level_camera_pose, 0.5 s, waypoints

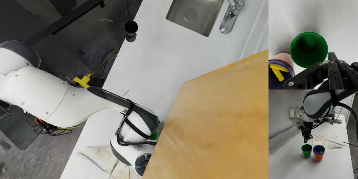R 83 860 -192, 14 99 -5, 50 -12 -86, 0. Camera 966, 0 100 7, 100 0 0
R521715202514599495550488414000

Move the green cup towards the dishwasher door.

R517715212511599495518493402000
